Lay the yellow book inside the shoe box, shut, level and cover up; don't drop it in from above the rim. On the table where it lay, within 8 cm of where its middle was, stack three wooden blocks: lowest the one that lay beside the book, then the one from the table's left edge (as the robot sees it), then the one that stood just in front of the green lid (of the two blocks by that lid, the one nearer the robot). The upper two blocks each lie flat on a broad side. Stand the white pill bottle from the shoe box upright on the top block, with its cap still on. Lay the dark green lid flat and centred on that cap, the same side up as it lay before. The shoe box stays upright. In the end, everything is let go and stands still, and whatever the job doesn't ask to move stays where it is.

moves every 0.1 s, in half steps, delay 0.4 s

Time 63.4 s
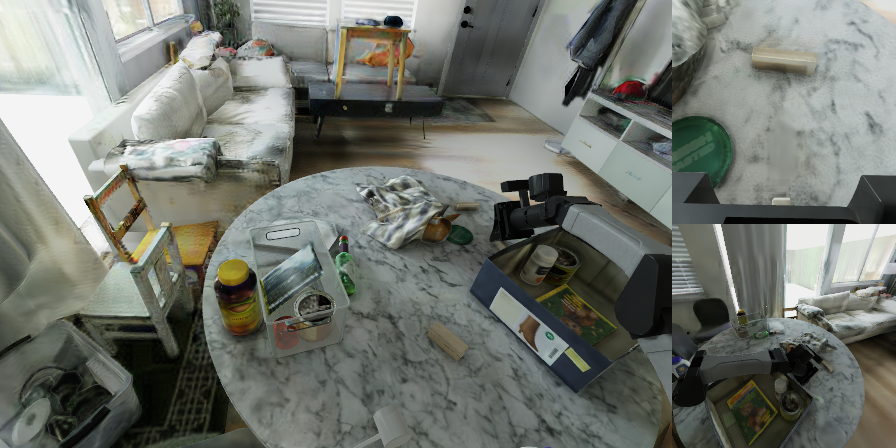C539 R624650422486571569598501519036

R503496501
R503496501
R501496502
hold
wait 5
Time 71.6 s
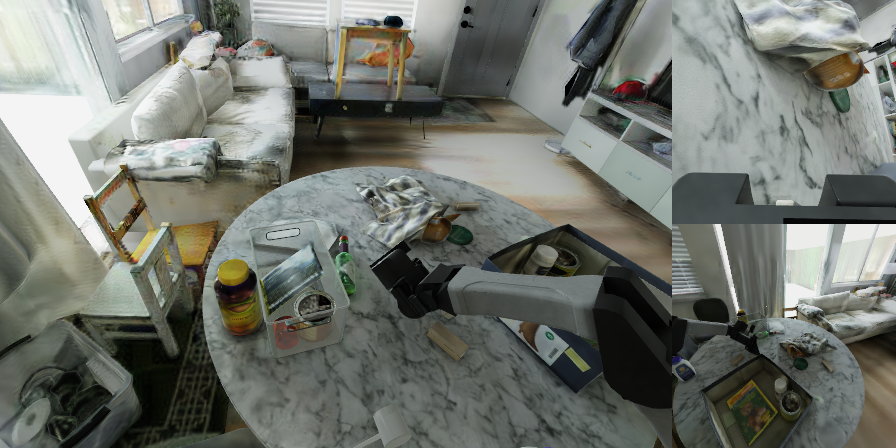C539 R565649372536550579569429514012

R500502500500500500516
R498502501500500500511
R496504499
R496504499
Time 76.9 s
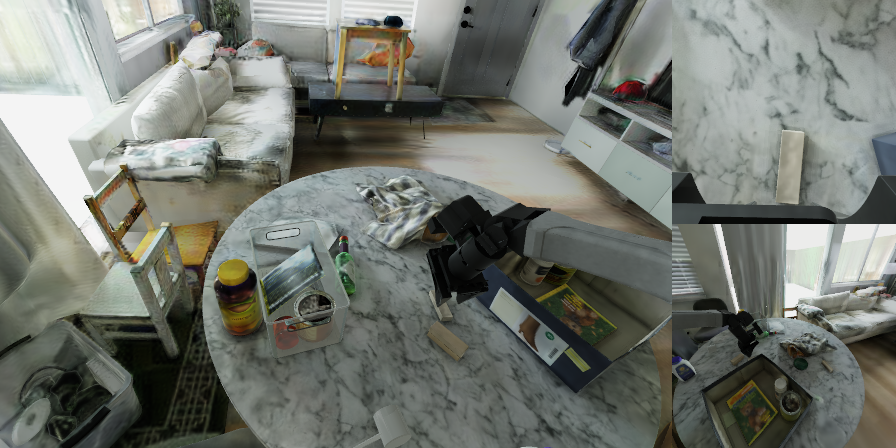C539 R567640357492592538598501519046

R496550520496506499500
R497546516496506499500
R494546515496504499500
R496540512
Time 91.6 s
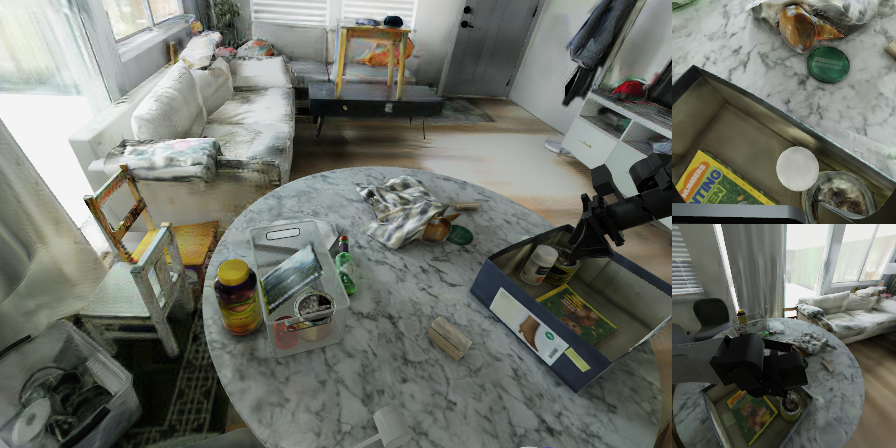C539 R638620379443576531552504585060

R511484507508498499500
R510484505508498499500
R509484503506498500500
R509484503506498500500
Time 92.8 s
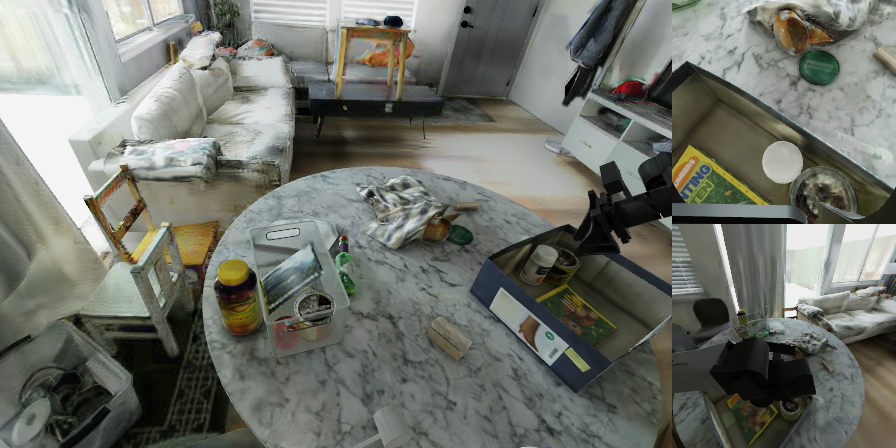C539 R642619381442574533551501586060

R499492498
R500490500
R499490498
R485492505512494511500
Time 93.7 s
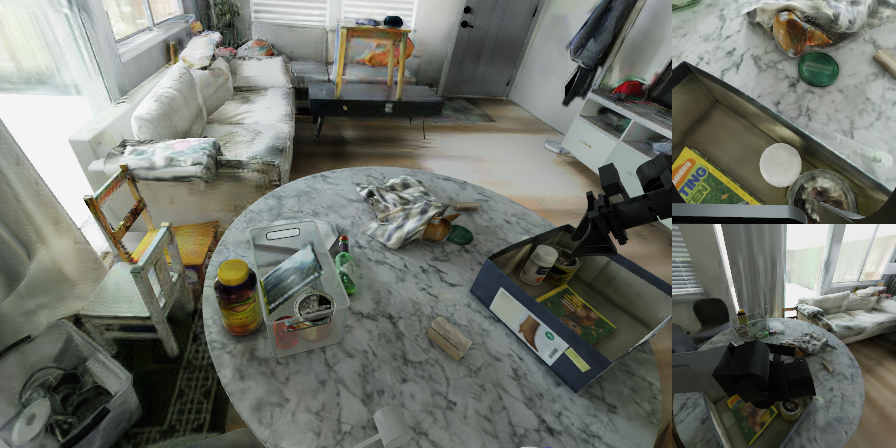C539 R641620382440572535550500587060

R468540512504490518500
R473542507498494513500
R476544504497496509500
R478548503494498506500
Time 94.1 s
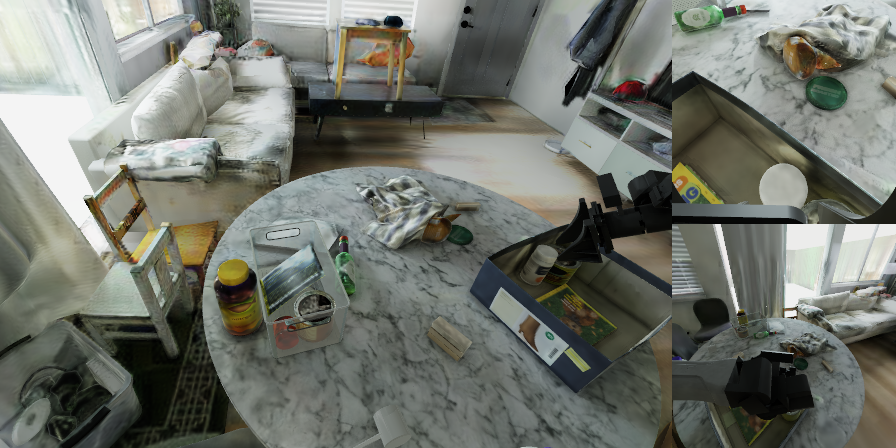C539 R636625385428560536544499590060

R477546499491498505500
R477536499490498503500
R479536499490498503500
R483540499490500503500
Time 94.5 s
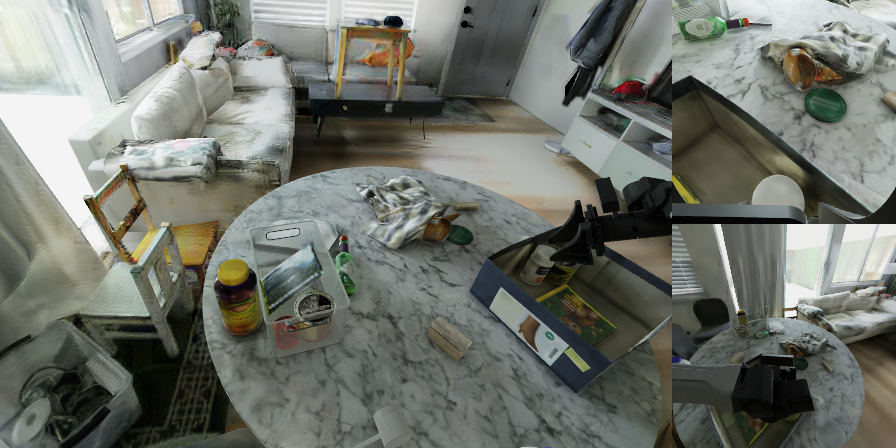C539 R634628387425555537542496591060

R487546498490500503500
R485542494489500504500
R486536496489500504500
R486532496490500503500
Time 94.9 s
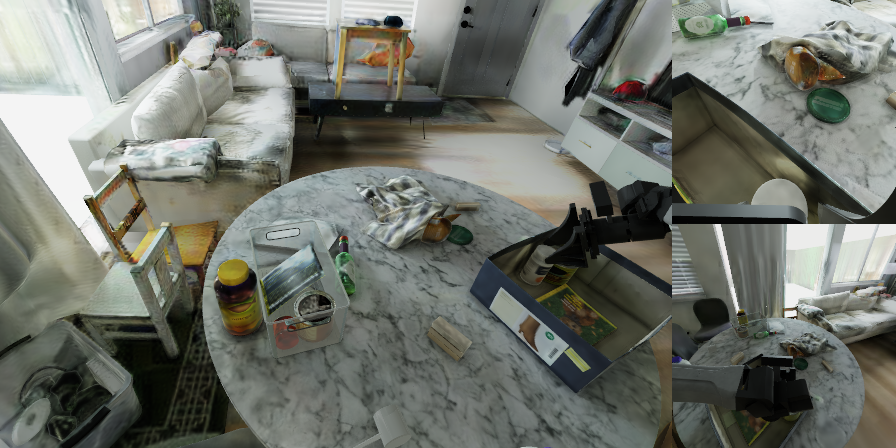C539 R632630387424554537541496591060

R487530498490500503500
R486530496490500503500
R486526496490500503500
R488526496490500503500
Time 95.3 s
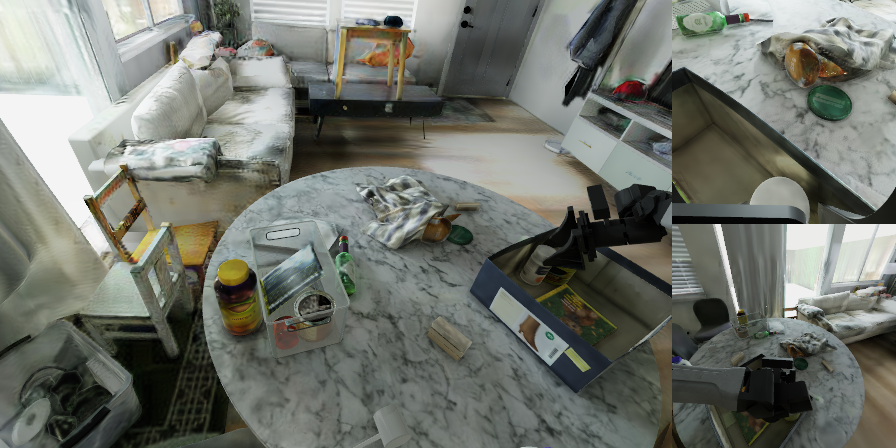C539 R632632387424554537541496591060

R493524498492500502500
R499522498494500502500
R501514497
R502504499
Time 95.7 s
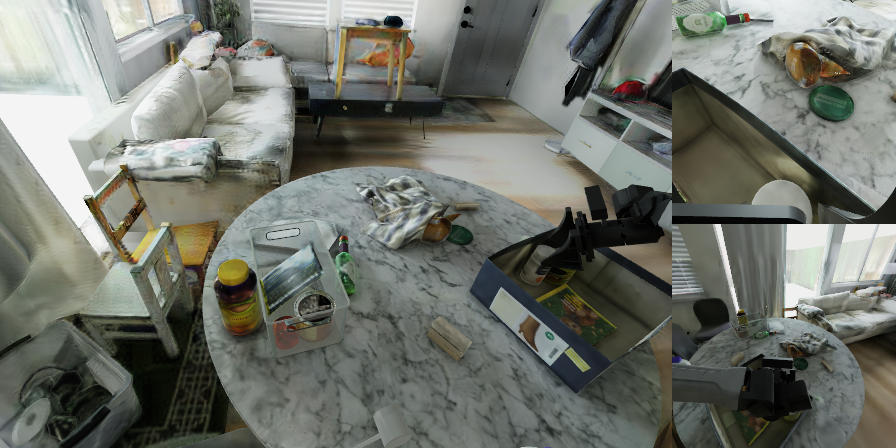C539 R631633387424554536541498591060

hold
hold
R502498499500500500478
R503498501500500500478
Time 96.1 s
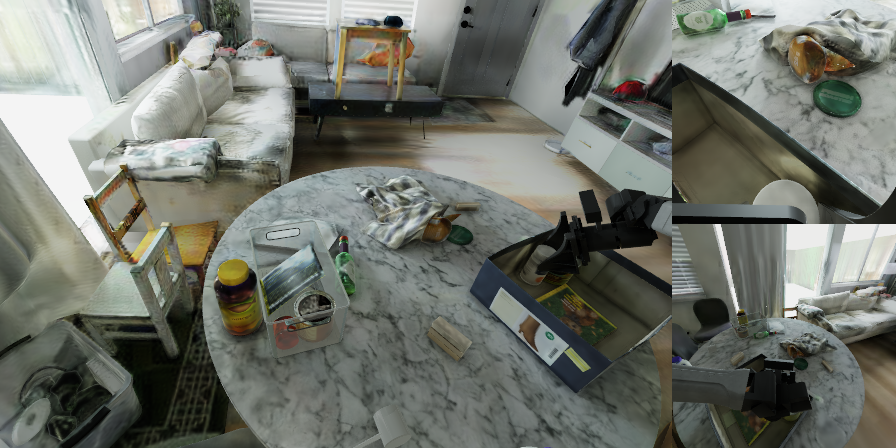C539 R630636387423555534541501591060

R503498501502500499491
R503498501502500499493
R501498502502500499493
R501498502502500499493
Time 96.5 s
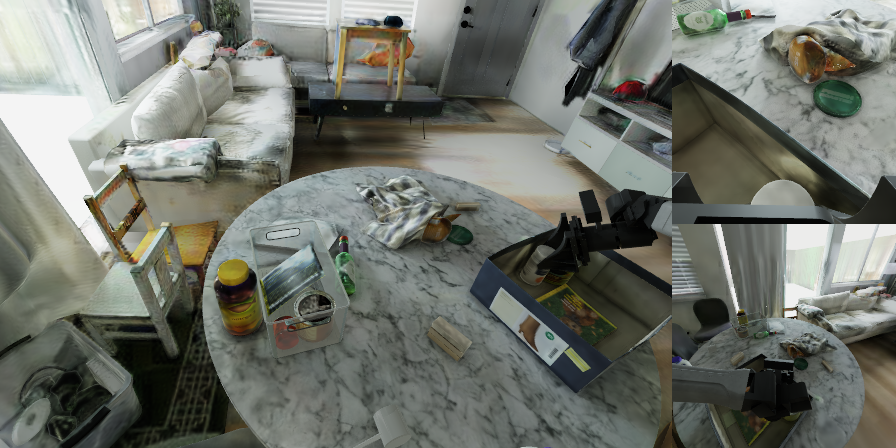C539 R630636387423554534541501591047

R495460491504500499490
R492420484508500498490
R478390471508502498490
R466362467513506496504
R449340460516510497500
R436336453512512498490
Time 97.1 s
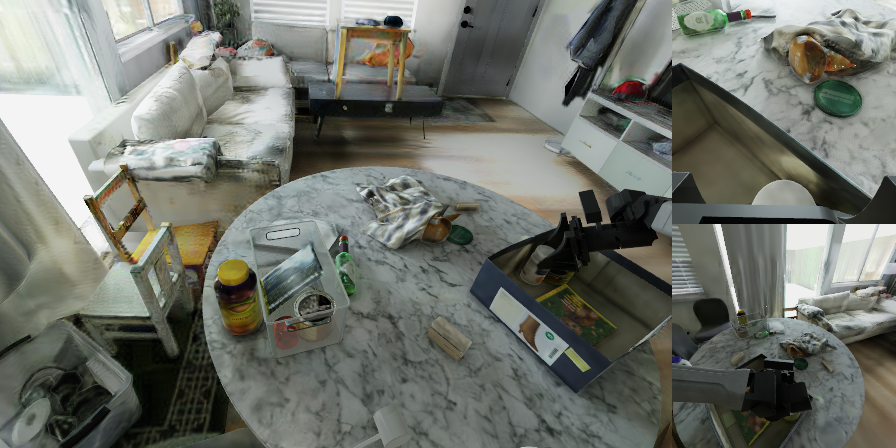C539 R630636386423555533541502591046

R432348447506514500490
R436360445502518499490
R435378441500520500504
R431388438500522500500
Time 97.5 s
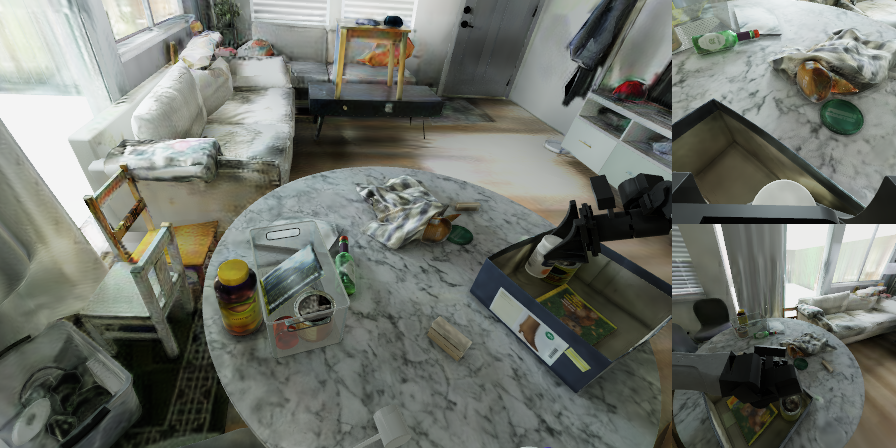C539 R625621381424554536543500590046

R431412436500524500490
R433430438498524501490
R446448444496524501490
R449464447496526501504
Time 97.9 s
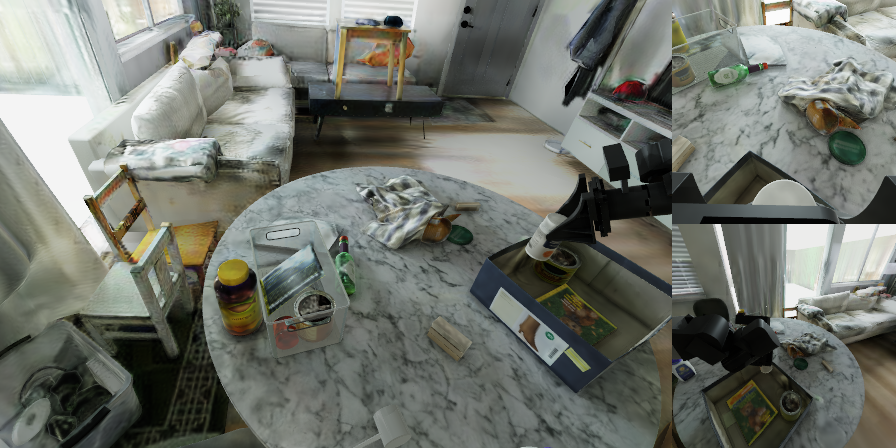C539 R613602374426553541547498588046

R447472446498526501500
R443476443498526501490
R443480443501526502490
R447486446503528503490
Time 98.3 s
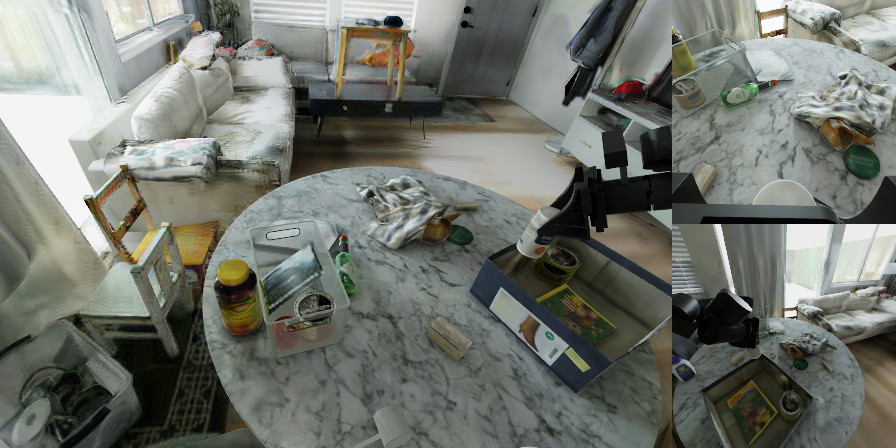C539 R600593366428552546553498585045

R452492449501528502504
R455502452501528502500
R456508455501528504490
R461512458501528504490
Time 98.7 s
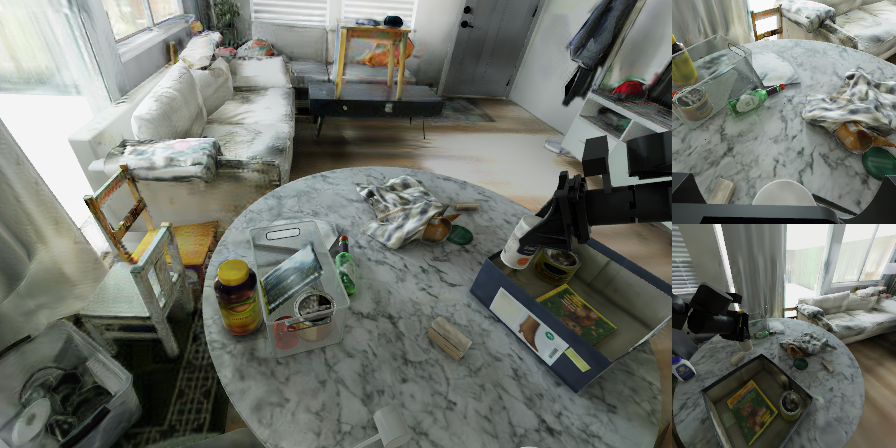C539 R588594358432553550559499581045

R462518462501526504490
R463522464503526503504
R464526466503526503500
R472534471503526501490
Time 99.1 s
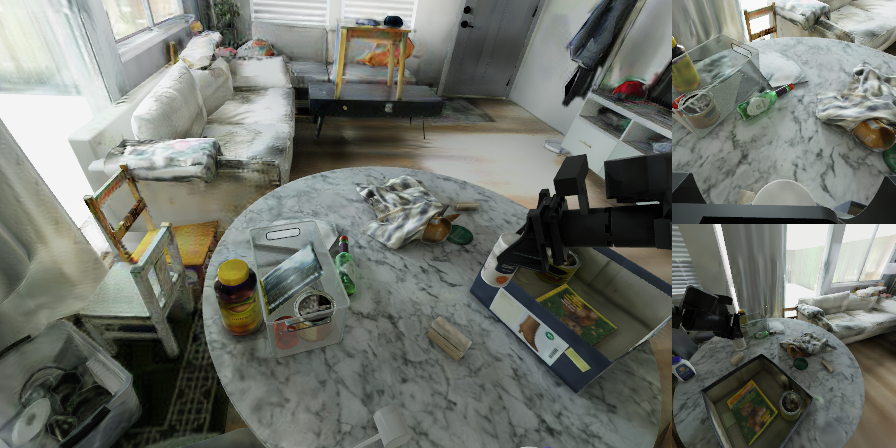C539 R577598350435553554564500576046

R481532481503524501490
R490526489503522501490
R494520494503518501504
R496518495501514502500
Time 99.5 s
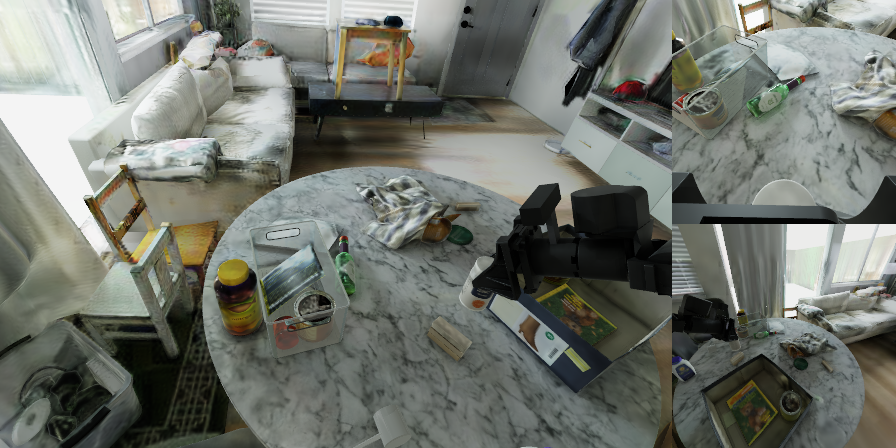C539 R567607344439554557569501572046

R499518498500512500490
R502520499500510500490
R503520501502508499490
R504518501502506499504
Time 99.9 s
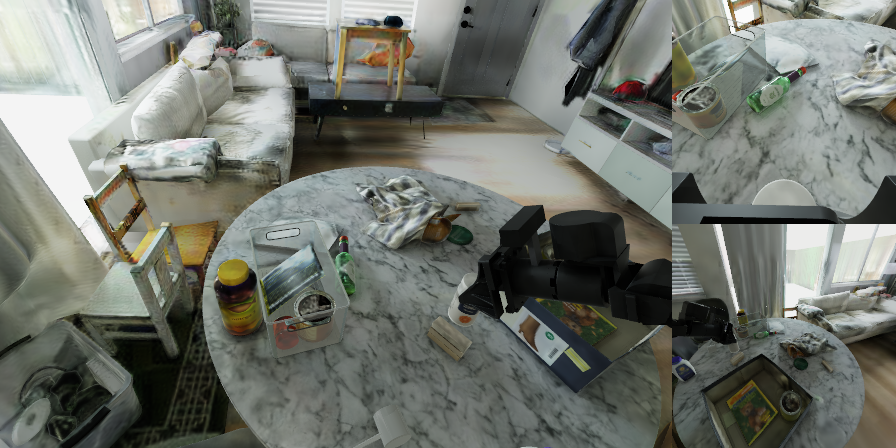C539 R563613341443555561573501568046

R504516499
R502514499503504501490
R502514499
R502508499
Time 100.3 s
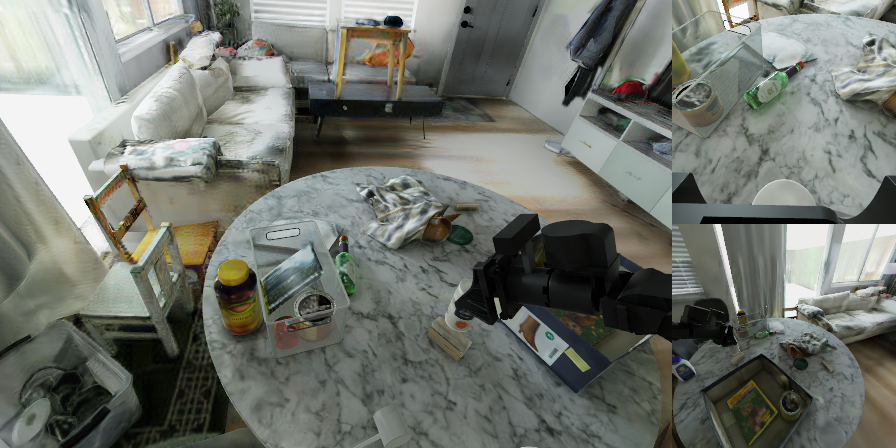C539 R563617341444555562575501566045

R502504499500504500504
hold
R502496499503504501490
R502494499
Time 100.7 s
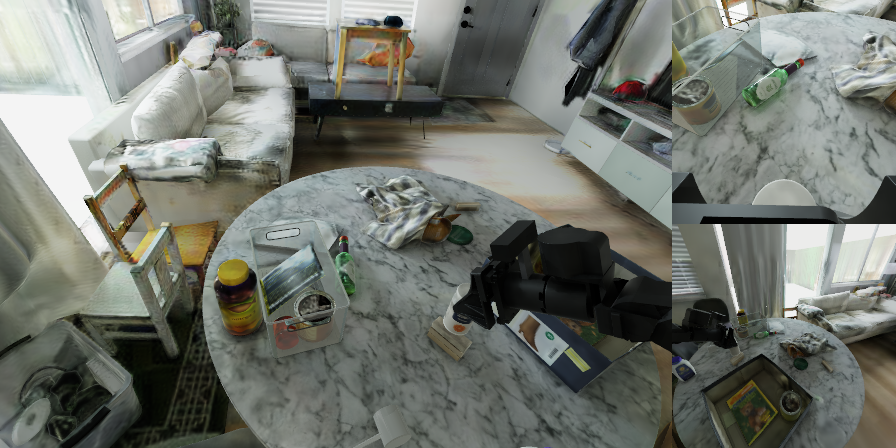C539 R563620341444555563575501566045

R502494499
R502492499
R502492499503504501504
R500492500
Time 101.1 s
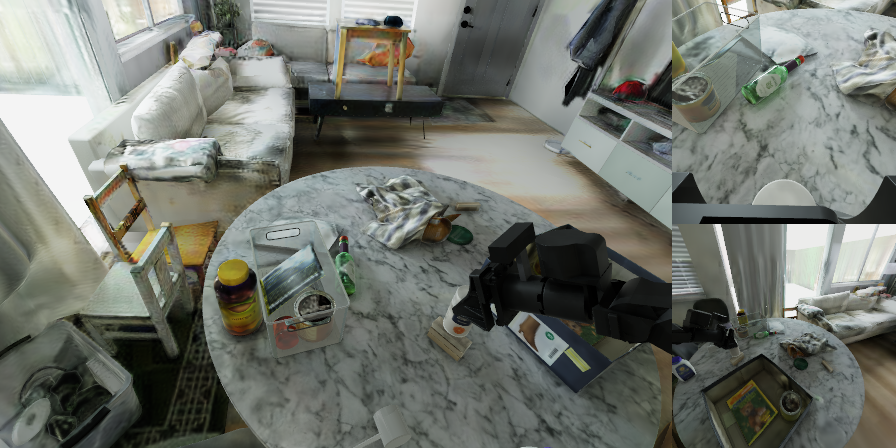C539 R563621341445555562575501566046

R500492500503502501490
R500490500
R502492499
R502492499501498502504
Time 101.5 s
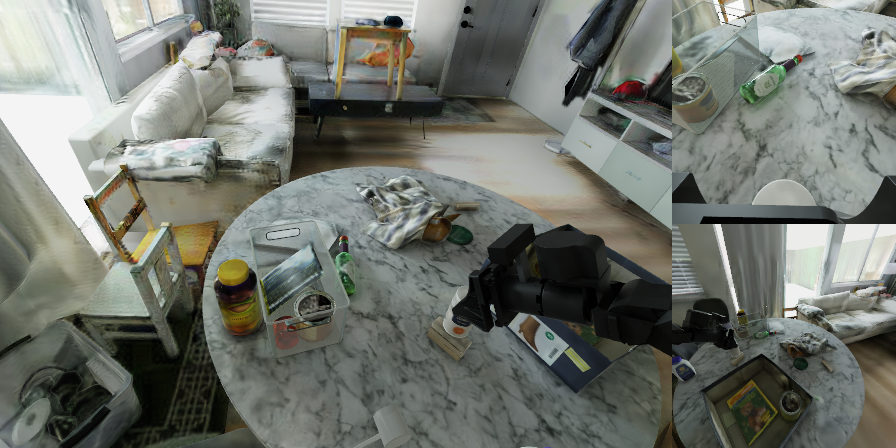C539 R563621340446555563576501565046

R500492500
R500492500501498502490
R500494500
R500496500
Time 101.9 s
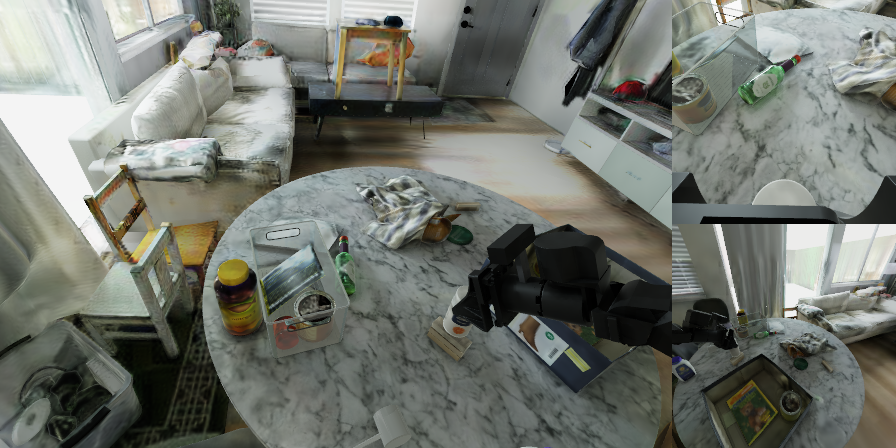C539 R563621341446555564577501564045

R500498500500500500504
hold
R500500500500500500490
R500506500
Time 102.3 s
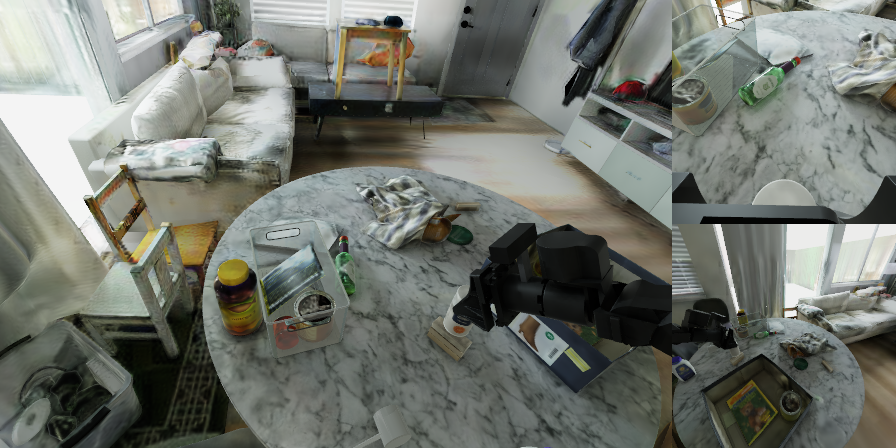C539 R563620341446554564577501564045

R498512501
R500512500500500500504
R500520500
R500524500499500498490
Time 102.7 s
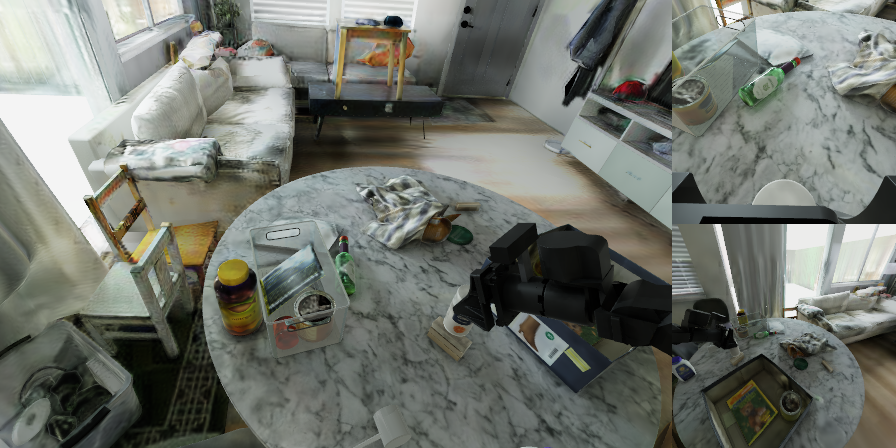C539 R563620341446554564577501564046

R499522498
R501528497
R502530499497500497504
R502528499
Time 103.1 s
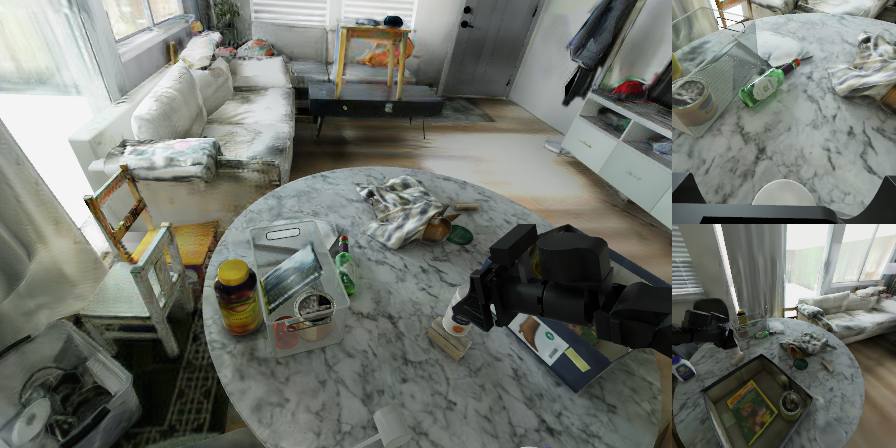C539 R563621341446553565577501564046

R500524500497500497490
R500522500
R500522500
R500522500497500497504
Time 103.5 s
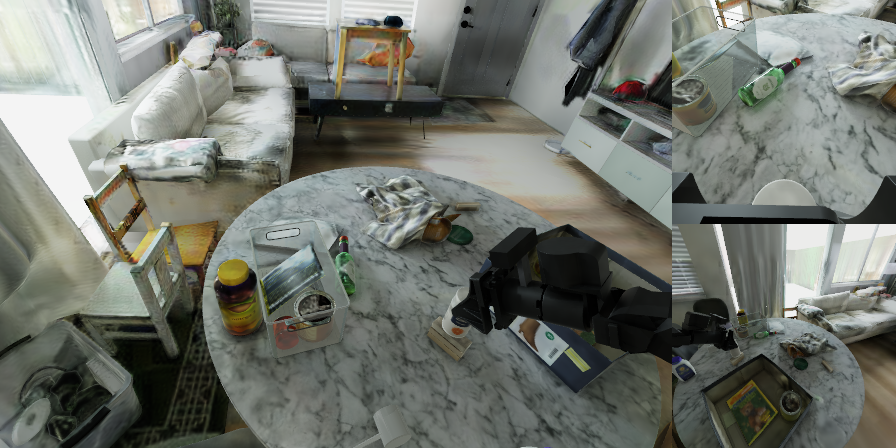C539 R563622341445553565577501564046

R500522500
R502522499496500495490
R501520502
R501514502
